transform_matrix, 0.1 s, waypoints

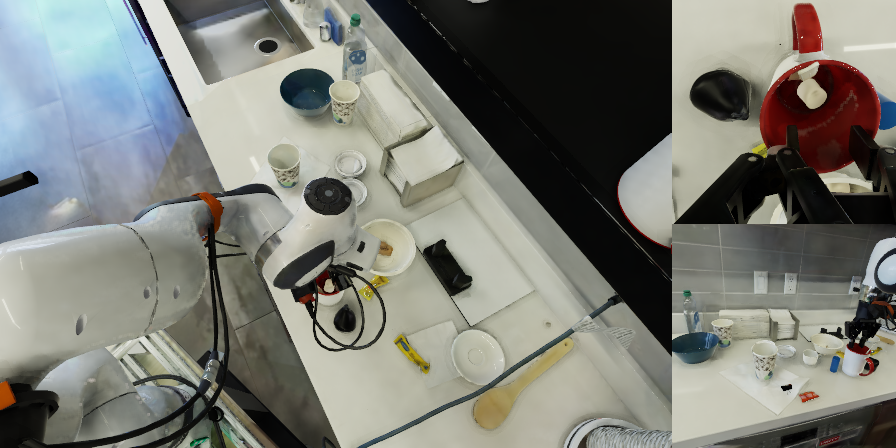R 441 -67 117, 2 0 -100, 44 90 1, 39. Camera 224 -262 927, 34 29 -89, 65 -76 0
matrix: -0.896 0.443 0.015 0.441 0.443 0.896 0.000 -0.067 -0.013 0.007 -1.000 0.117; gripper: 0.039

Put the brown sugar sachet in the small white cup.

matrix: -0.672 0.740 0.005 0.510 0.740 0.672 0.020 -0.087 0.012 0.017 -1.000 0.127; gripper: 0.049
